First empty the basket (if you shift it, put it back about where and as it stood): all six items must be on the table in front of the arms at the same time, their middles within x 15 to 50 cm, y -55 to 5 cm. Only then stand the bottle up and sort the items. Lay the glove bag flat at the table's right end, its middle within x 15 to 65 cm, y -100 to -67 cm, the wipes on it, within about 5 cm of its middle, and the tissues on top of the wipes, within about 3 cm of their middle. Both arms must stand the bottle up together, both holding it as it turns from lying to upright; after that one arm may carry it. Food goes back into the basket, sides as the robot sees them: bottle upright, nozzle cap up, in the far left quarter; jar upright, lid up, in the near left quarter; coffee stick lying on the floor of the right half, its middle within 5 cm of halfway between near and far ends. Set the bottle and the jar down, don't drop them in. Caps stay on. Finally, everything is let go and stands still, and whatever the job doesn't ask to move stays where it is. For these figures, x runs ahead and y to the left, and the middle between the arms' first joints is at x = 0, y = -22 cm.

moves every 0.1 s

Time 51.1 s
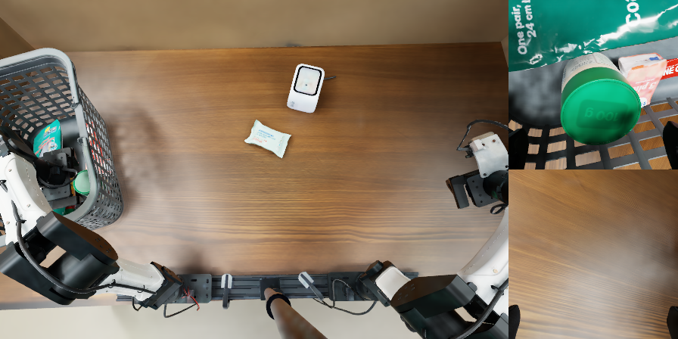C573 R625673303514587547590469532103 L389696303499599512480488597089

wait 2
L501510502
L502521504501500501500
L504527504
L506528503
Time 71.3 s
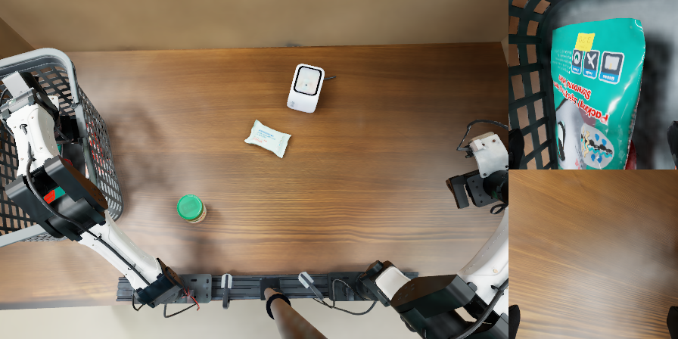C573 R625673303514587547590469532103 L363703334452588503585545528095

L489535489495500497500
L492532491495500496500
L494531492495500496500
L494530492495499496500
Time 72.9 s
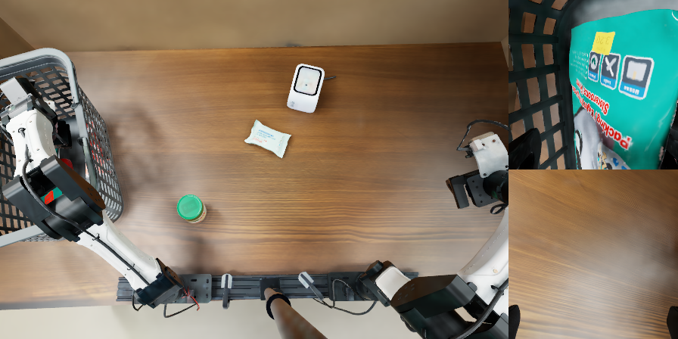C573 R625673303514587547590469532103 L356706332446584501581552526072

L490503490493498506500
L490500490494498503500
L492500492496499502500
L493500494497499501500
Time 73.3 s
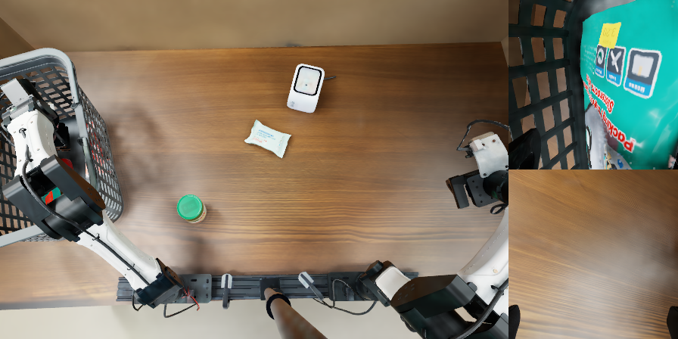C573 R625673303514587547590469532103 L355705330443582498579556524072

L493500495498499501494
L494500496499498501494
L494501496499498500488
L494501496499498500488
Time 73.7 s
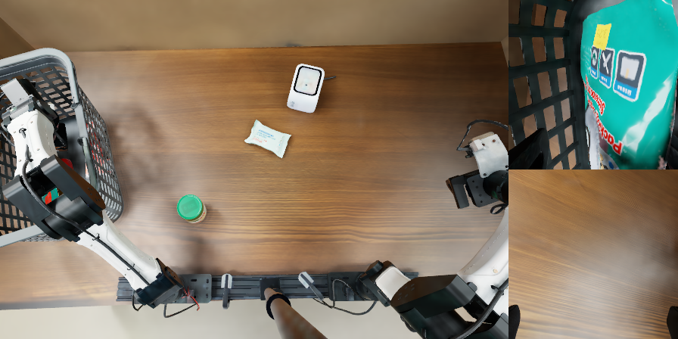C573 R625673303514587547590469532103 L355705330442582498579556523059

L494501496499498500488
L495501498499499500488
L495500499499499501488
L496501499499499500488
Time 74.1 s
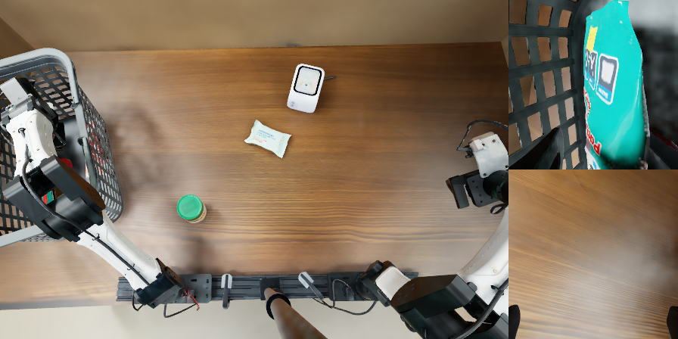C573 R625673303514587547590469532103 L355704330442581497579557524041

L497504498499499500488
L498506499499499499488
L499507499499500499488
L500507500499500499488
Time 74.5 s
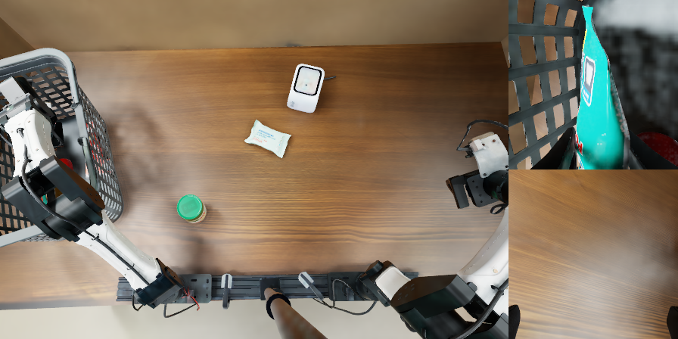C573 R625673303514587547590469532103 L354704330441581497578558524025

L501507499499500499488
L501507499500500499488
L501507499500500499488
L501507499500500499489
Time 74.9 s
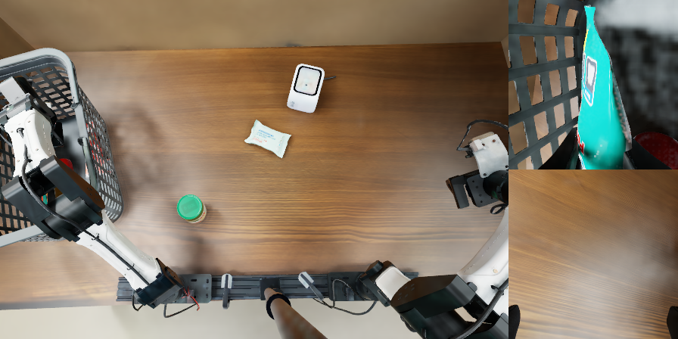C573 R625673303514587547590469532103 L354704330441581497578558524020

L501507499500500499494
L501506499500500499494
L502492499500500499494
L503479499500500499504
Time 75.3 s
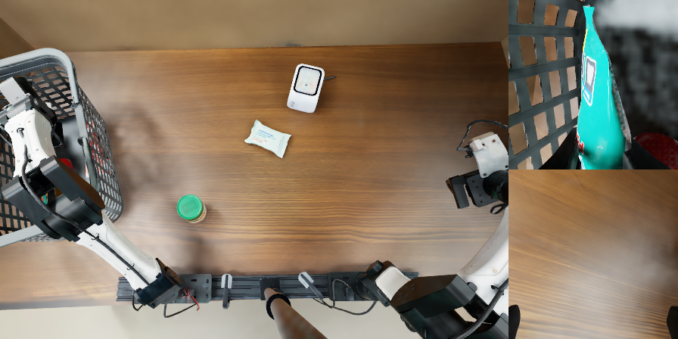C573 R625673303514587547590469532103 L354704330441581497578558524020

L508459502
L511440506
L514423514504500503500
L518416517505500505500
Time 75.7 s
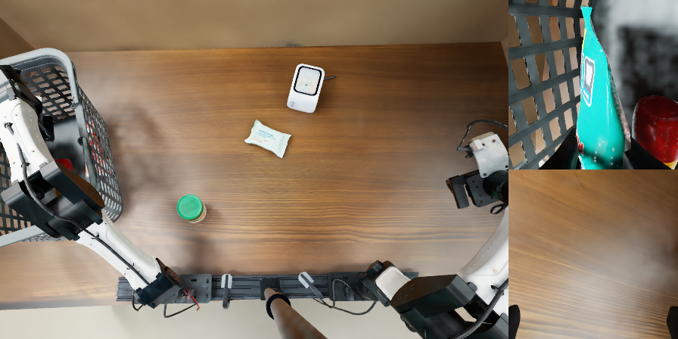C573 R625673303514587547590469532103 L357689328446584492581555522020

L520425519507500506500
L520437518509501507500
L514459512507500506500
L509474506504500505500
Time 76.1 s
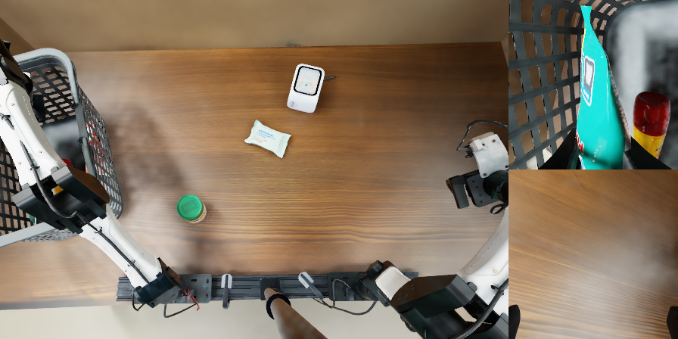C573 R625673303514587547590469532103 L360674332443582497579556526020

L507484503501500503500
L507486503
L507485504501501503500
L507483503502501504500
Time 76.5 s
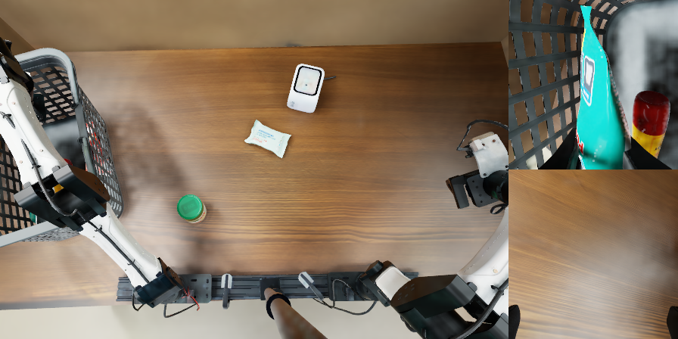C573 R625673303514587547590469532103 L361674333442582496578556526020

L506484502502501503500
L504486500502501502500
L502486498502500502500
L501488498
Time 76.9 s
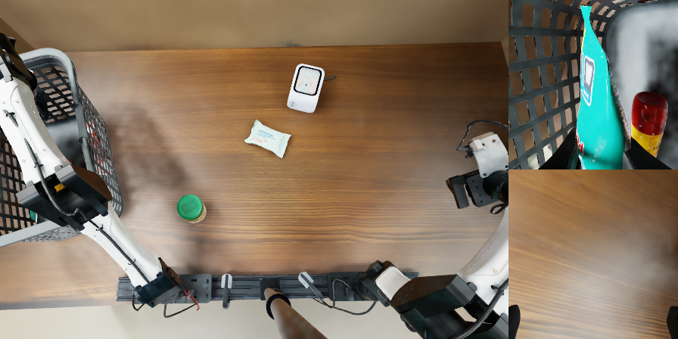C573 R625673303514587547590469532103 L362673333441581496578557525020

L501489498
L501491499
L501493499
L501495500
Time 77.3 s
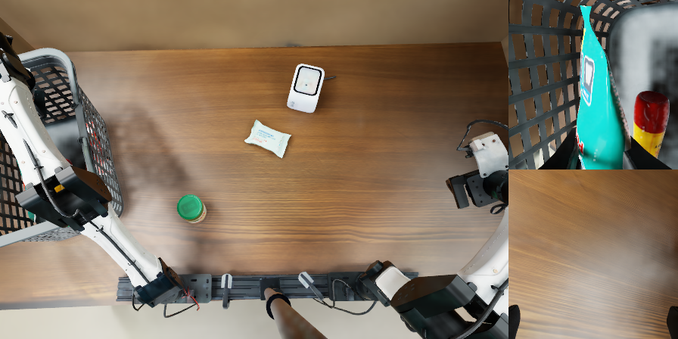C573 R625673303514587547590469532103 L362671333441580497577558526020

L501498500
hold
hold
hold
L503488498502502501500
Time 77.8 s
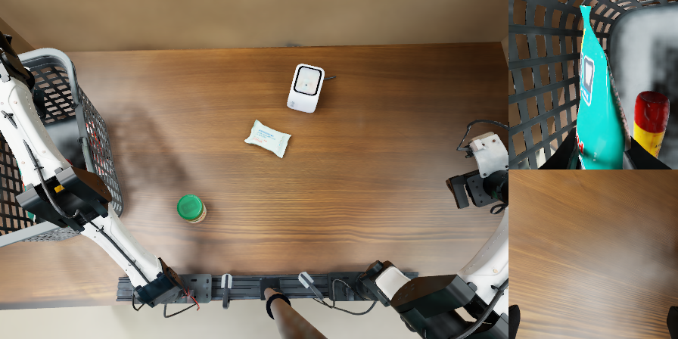C573 R625673303514587547590469532103 L362670333440580498577558526020

L507474495504503503500
L511454491508505505500
L514443490509507507500
L515440490510508508500
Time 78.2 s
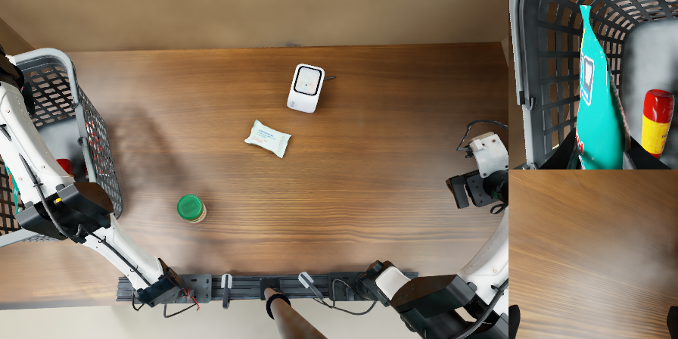C573 R625673303514587547590469532103 L366652329434575508573561530020

L516443492510510508500
L510467498506508505500
L505490502501506501500
L501509507497504498500
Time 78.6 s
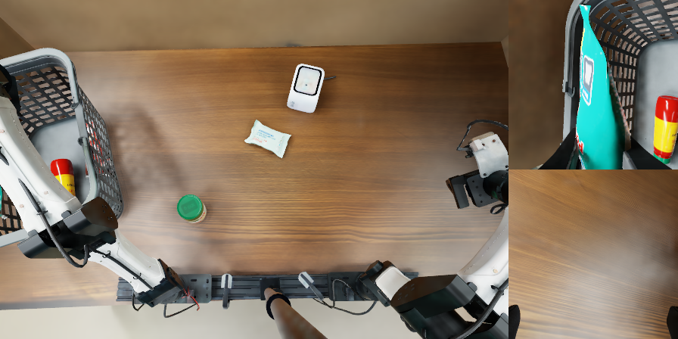C573 R625673303514587547590469532103 L369637326429568518569564533020

L498516510496504497500
L498516510497503497500
L498516510497503497500
L498515509497502497500
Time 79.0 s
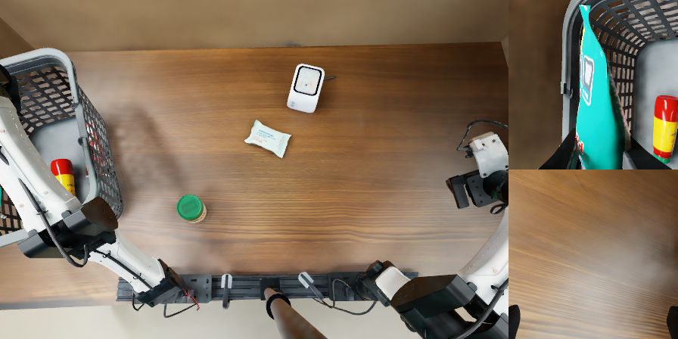C573 R625673303514587547590469532103 L370637326430568519570564531020

L498514508497502498500
L498510506
L499504502
L500502500
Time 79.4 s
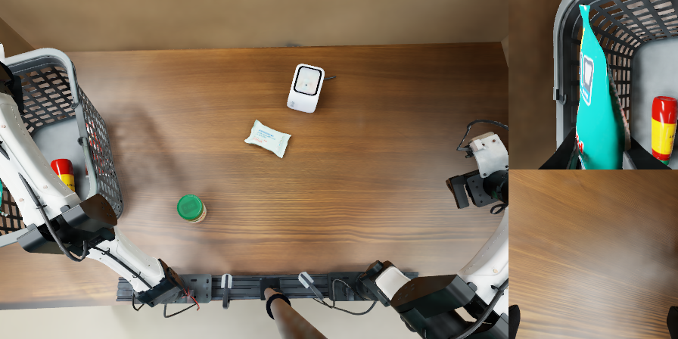C573 R625673303514587547590469532103 L369640328431570519572563529020

L500502499
hold
L511480492501505503500
L522459486503511505500
